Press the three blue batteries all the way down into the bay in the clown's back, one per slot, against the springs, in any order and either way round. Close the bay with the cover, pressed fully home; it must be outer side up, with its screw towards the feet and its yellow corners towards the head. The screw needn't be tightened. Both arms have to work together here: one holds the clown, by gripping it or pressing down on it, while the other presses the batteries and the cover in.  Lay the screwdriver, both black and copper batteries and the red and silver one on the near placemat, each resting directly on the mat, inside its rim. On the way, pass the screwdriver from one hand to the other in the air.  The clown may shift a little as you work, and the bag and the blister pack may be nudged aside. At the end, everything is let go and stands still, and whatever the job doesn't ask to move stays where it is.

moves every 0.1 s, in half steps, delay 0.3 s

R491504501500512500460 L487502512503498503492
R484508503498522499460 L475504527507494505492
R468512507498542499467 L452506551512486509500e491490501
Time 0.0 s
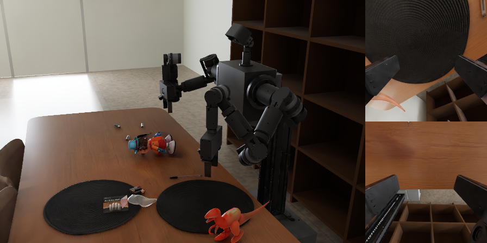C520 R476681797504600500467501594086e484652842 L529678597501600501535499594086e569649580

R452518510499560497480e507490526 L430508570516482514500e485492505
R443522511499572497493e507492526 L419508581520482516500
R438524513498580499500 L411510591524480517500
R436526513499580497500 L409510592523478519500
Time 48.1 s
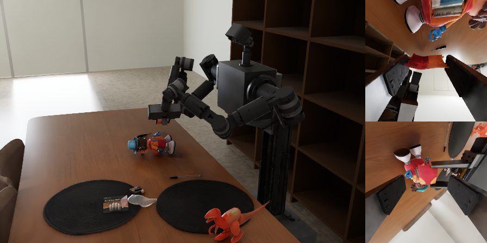C520 R477660726482572433513434426065e495669790 L472666714486566574402499483054e538637623

R494522475
R491536461500498500500
R488548451e506518530
R490540462501498498491e497510533
R493526478503500499491
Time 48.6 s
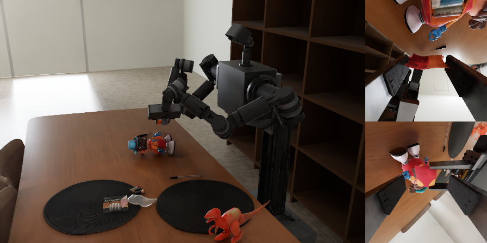C520 R476662721482571432514434427065e496670791 L472666714486566574402499483054e538637623

R497512490
hold
hold
hold
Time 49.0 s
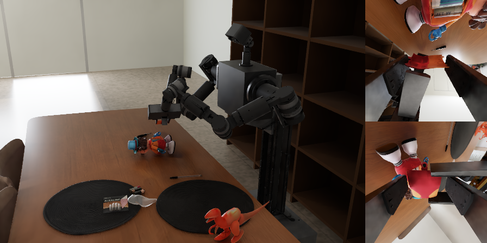C520 R475669714483572433515434426058e497672795 L472666714486566574402499483054e538637623

R499500502500500500495
R501502504500500500495
R501502503500500500482
R499500502500500500482e494500511
R500500500500500500492e494498511
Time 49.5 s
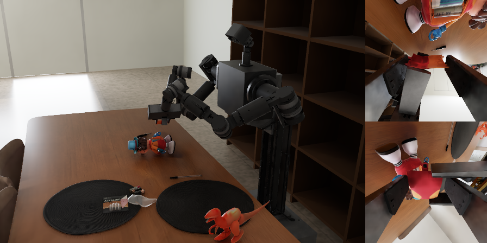C520 R475670714483572433514434426055e497673795 L472666714486566574402499483054e538637623

R500500500500500500492
R500500500500500500492
hold
hold
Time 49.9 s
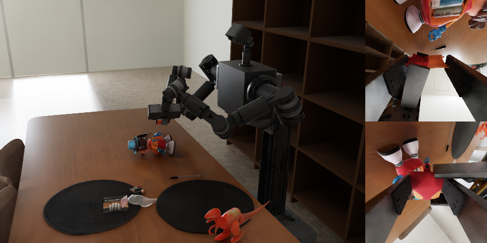C520 R475670715483572433514434426045e497673796 L472666714486566574402499483054e538637623

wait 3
L500500500500500500521
L500500500500500500521
L500500500500500500506
hold
hold
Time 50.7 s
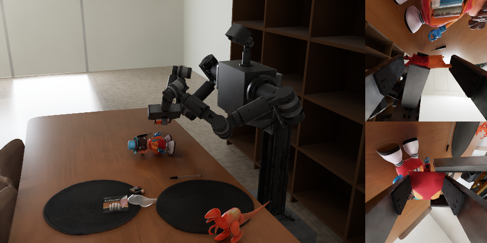C520 R474670715483572433514434426045e497672796 L472666714486566573402499483071e538637623

hold
L502488488
L505476474
L502464458499502502500
L500454447499502504500
R493506495509498503490e479480505 L480460456491516531500
